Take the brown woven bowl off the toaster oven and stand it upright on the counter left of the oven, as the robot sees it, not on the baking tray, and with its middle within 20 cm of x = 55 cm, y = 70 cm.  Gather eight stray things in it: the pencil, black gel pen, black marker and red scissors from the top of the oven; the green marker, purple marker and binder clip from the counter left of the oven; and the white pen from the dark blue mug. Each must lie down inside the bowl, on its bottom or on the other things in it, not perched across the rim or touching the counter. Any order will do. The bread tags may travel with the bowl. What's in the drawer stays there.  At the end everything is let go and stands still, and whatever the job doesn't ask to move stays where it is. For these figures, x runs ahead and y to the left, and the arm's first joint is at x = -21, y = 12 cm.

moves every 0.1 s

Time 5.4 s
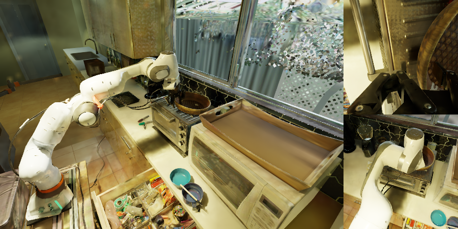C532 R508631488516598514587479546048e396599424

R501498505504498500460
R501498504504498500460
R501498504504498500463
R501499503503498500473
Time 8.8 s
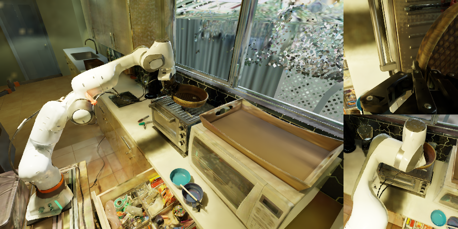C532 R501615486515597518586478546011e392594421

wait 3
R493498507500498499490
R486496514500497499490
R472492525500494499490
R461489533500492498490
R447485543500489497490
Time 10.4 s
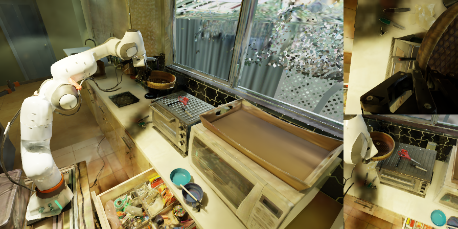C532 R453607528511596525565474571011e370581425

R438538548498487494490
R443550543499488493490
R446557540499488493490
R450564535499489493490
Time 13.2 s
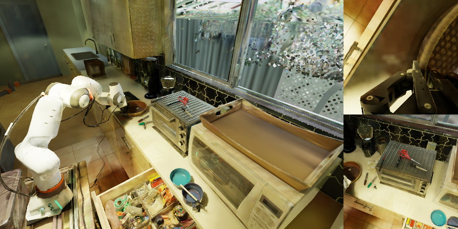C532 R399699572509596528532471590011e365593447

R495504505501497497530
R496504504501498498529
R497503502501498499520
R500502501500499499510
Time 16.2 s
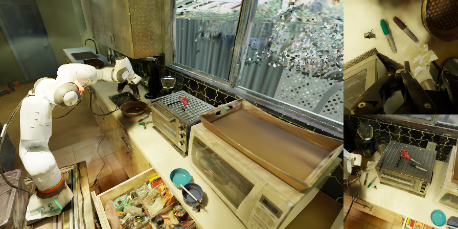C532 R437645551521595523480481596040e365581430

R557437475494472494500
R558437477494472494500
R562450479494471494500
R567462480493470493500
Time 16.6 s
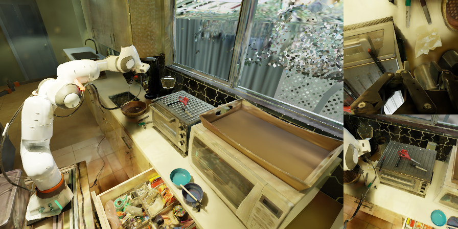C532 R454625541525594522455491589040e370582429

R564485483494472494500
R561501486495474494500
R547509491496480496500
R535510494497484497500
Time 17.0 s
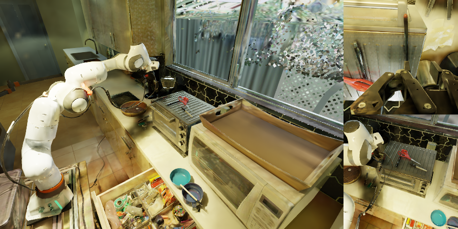C532 R471623535527594522437500578040e377587430

R520506499498489499500
R510502502499492500500
R505500502500495500500
R503499502500496501500
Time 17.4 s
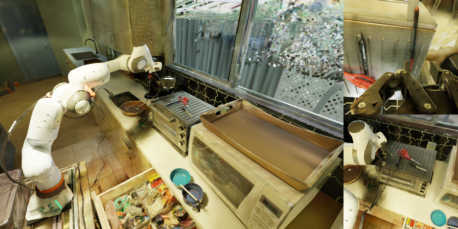C532 R474624535527594523433501574040e379589431

R502500501500496501500
R501501501500496501500
R501502501500497501500
R501502501
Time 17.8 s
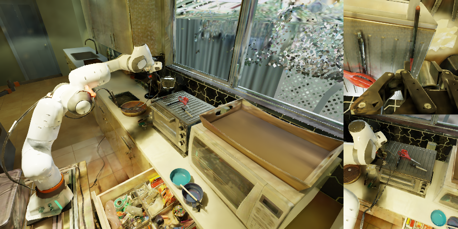C532 R474624536526594523431501573040e380590432

hold
hold
hold
hold
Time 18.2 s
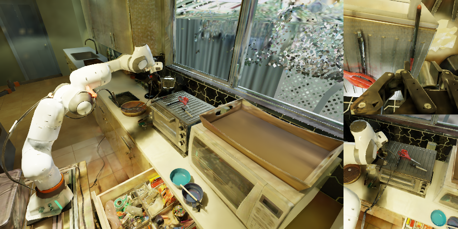C532 R475624536526594524431501572040e381590432

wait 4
R499508498
R498516497
R498529496500501500500
R498538495
R499539496
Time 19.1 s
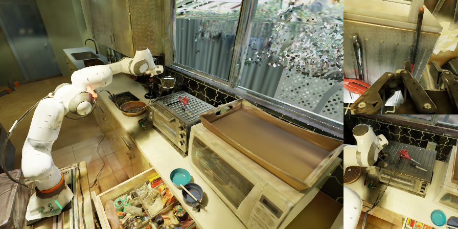C532 R475632536525594523430501572040e381590431

R498536496
R497526495
R497519496
R498512496
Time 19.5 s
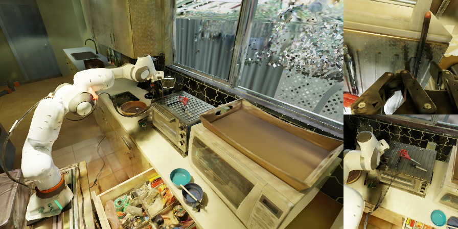C532 R476641537524594523430501571040e382590431

R498508496501503499500
R498505495501503499500
R498505495501503499500
R498504495501503499460
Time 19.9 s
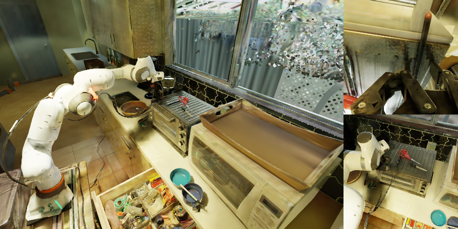C532 R476641537525594523430501571038e381590431

R498504495501503499460
R498505494501503499463
R498505494500502499473
R497506493500502500483
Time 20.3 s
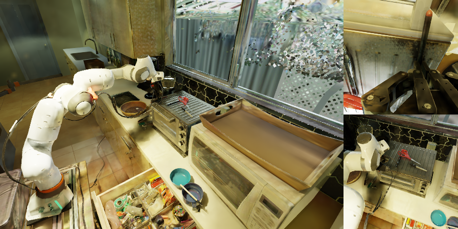C532 R477641537526594524431501572007e381590430

R496506494499501500492
R495506495499501500493
R496506497499500501493
R497506499
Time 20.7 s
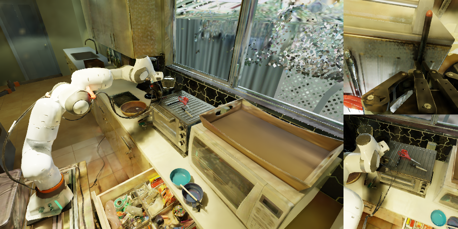C532 R476641536527593524432501573007e380588429

R498506500
R499506501
R499506501
R499499501
R499493501
R499481501
R499470501
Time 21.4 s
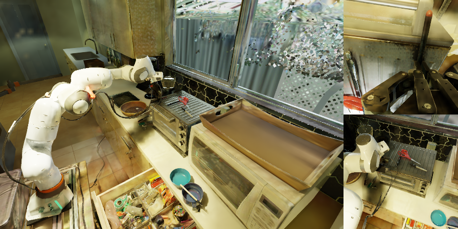C532 R475640535526594523432501573007e379588429

R500460502
R501455505
R501460506
R502468507
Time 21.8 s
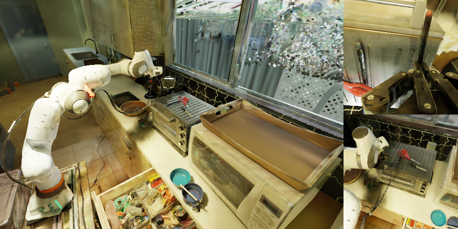C532 R475630534526594522433501574007e379588429

R503479508
R504487508
R505493509
R506495509
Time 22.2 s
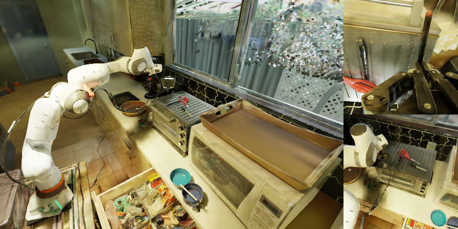C532 R474628534526594522433501574007e379588430

R506495509
R506494508
R507491509
R508486508502499498493
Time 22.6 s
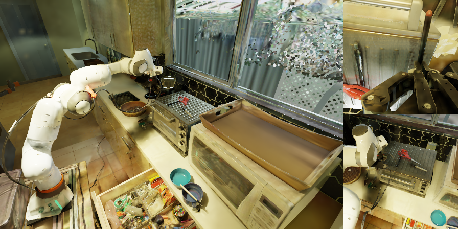C532 R474632535523595520432501573007e380590431

R509480505503500497493
R508477502503500497493
R505479500503500497493
R503485499
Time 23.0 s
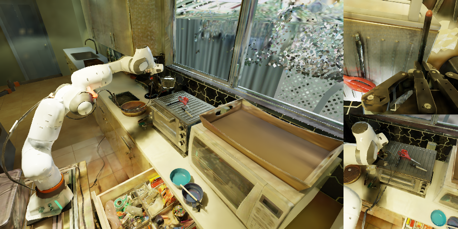C532 R476627536525594523431501573007e381591433

R500494499
R499500498
R498502498
R498502498
R498502498
R498502498
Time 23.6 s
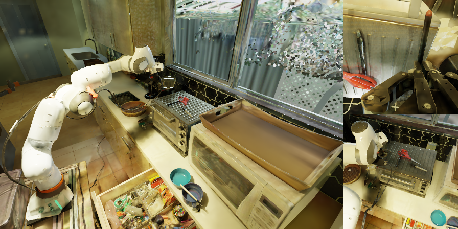C532 R476626536526594523431501573007e381591432

R498502498
R499501498
hold
R500498499
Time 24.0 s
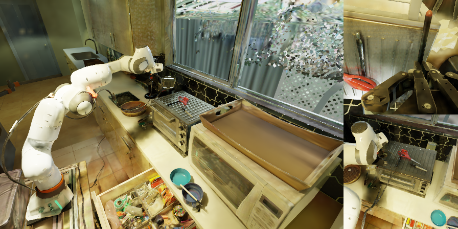C532 R475627536526594523431501573007e381591432

R500498499
hold
hold
hold
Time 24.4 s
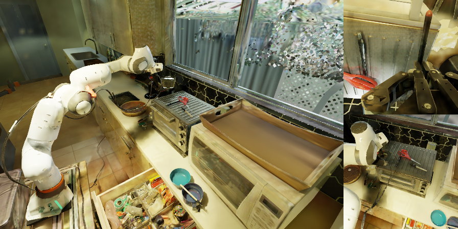C532 R475626535526594523431501573007e380590432

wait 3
R494498507500499500493
R488497513500498500493
R475493524500495500493
R465491534500493500493
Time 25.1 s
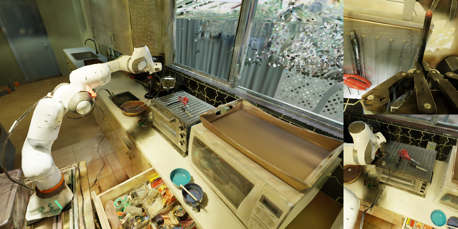C532 R472626539525594525429500571007e380590432

R453499545499491500493
R446509552499489500493
R445528553498489500493
R448545553498489499493
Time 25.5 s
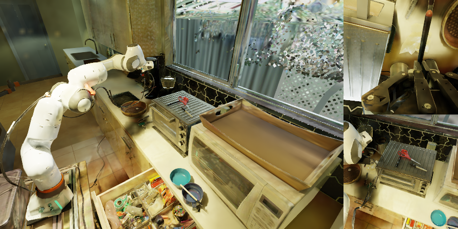C532 R454628554521594528422499562007e376590436

R452558552499490498493
R454563551499490498493
R454563550499490498493
R453561550499490498493
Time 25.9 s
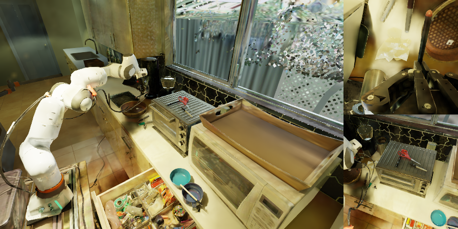C532 R438646568516594530415498552007e373593441

R453559551499490497493
R453559553499491497493
R453559554500491497493
R453559555500491497493
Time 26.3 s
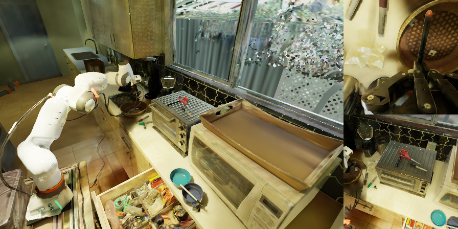C532 R421664582513594531409499542007e372599449

R456559555500491498493
R459559555500491498493
R472559547501493498493
R484560538501495497493
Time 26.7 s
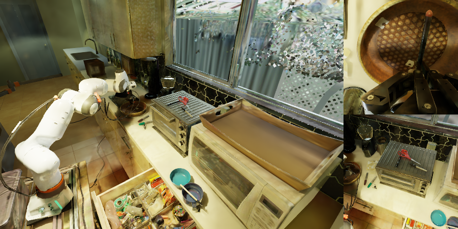C532 R406682594510594531406499533007e370609457

R497557527501498497493
R506553518501499497493
R509542514501500497493
R509532511501500496493
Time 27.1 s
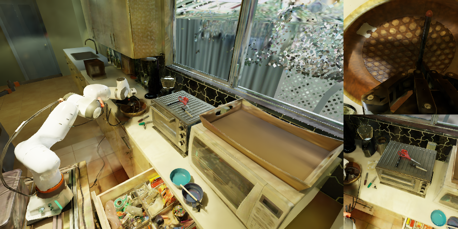C532 R405697597508594532405498532007e371616461

R507523510501500496493
R506517510500500496493
R505511509500500496493
R504507508500500496493
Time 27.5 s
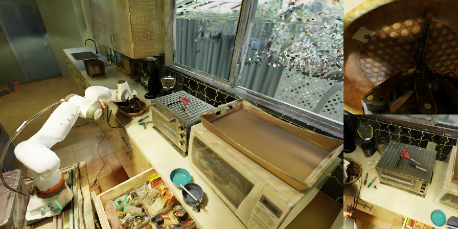C532 R406701597509594533405498532007e371618462

R504506508500500496514
R504506508500500496510
R504506508500500496510
R504506508500500496500
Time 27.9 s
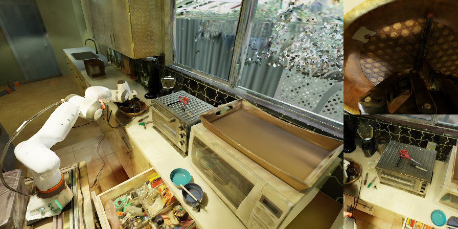C532 R406702597509594533405499531017e371619462

R504505508500501497500
R503502507
R503501505
R503501502
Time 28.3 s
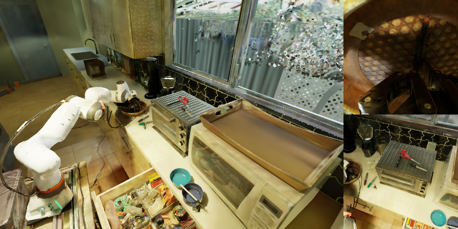C532 R406702599512594533405501532017e370621464

R502501499
R501501497
R500501496
R499501496
R499501496
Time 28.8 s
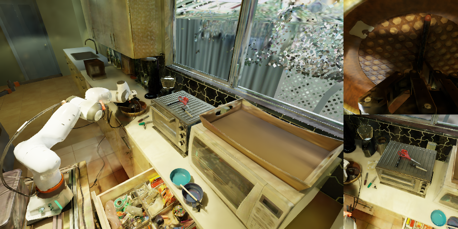C532 R407702600512593534405501532017e370622464

R499501497
R499501497
R499501497
R499501498
R499501498
R499492498
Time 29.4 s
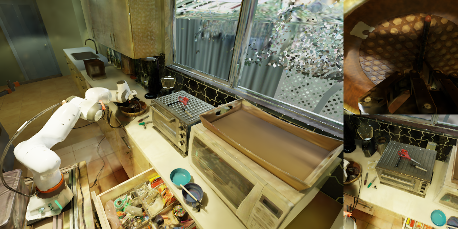C532 R407702600512594533405501532017e370622464

R499483498
R499465498
R500447499
R510434486502507500528
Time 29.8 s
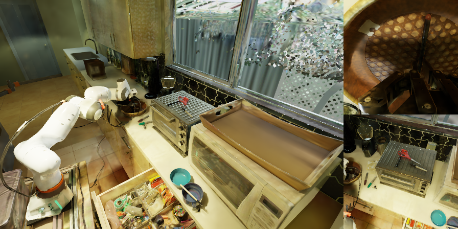C532 R408697598513594531406502534018e370619463

R520429472503514500528
R535443450503524499525
R546460430502530499515
R551479417502535499506
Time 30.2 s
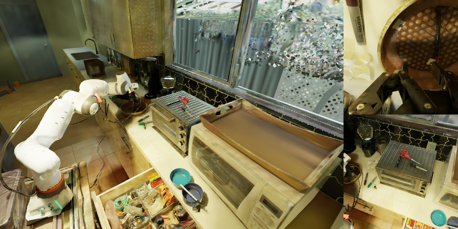C532 R420682588522593528416503555045e370607456

R551491412504536499500
R547502414505535498500
R543509417505534498500
R533511429505529498500
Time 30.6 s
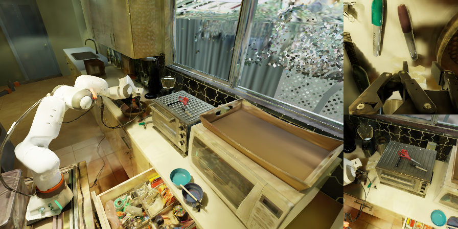C532 R438684565533593519442504582045e369596447

R526510440505524498500
R515505457505517498500
R508500470504512499500
R500495483504506499500
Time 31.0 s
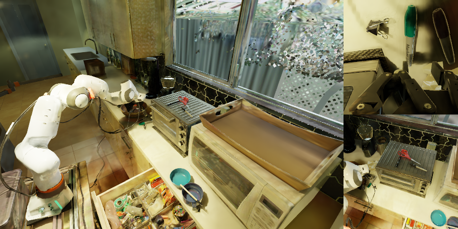C532 R446689552537592512460504591045e369592444

R495492493504502499500
R493491498504500499500
R492491500504499499500
R493491501504499499500
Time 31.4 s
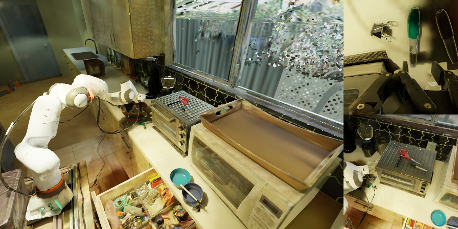C532 R446689550537592512462503592045e369591443

R494491501504498499500
R495492500503499499500
R496494499
R498497499
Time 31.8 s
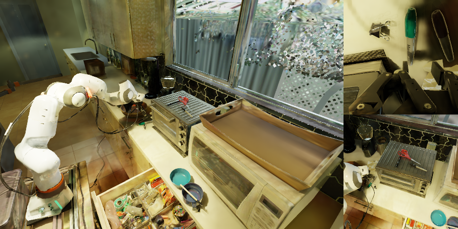C532 R445686550538591515461501592045e367589441

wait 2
R502501501
R502501501
R501501502
R501501502
R501501502
R501501502
R501501502
R501501502
R501501502
R501501502
R501501502
R501501502
R501501502
R501500502
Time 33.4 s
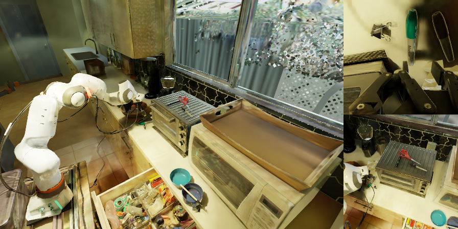C532 R444686550538591515461501592045e367589441

R501500502
R501499502
R501499502
hold
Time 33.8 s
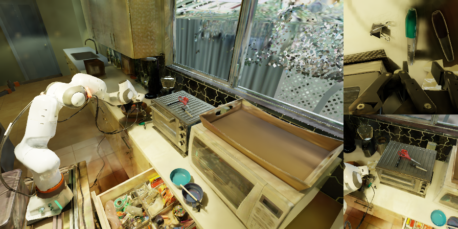C532 R445686550538591516461501592045e367589441

hold
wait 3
R500507499499498500500
R501513498499497500500
R503524497499494500500
